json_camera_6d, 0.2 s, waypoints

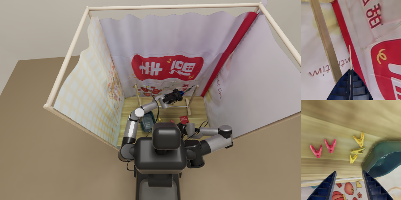R 217 271 1350, -40 9 91, -86 32 -41, 45. L 323 -74 1285, 77 -31 56, -49 -85 20, 1. Camera 1456, -2 -47 -88
{"right": {"position": [0.217, 0.271, 1.350], "rotation": [0.327, 0.944, 0.051, -0.855, 0.319, -0.408], "gripper": 0.045}, "left": {"position": [0.323, -0.074, 1.285], "rotation": [-0.417, 0.424, 0.804, -0.486, -0.852, 0.198], "gripper": 0.001}}

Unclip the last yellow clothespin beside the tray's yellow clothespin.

{"right": {"position": [0.239, 0.265, 1.332], "rotation": [0.328, 0.943, 0.053, -0.858, 0.321, -0.400], "gripper": 0.046}, "left": {"position": [0.323, -0.074, 1.285], "rotation": [-0.416, 0.425, 0.804, -0.486, -0.851, 0.198], "gripper": 0.000}}
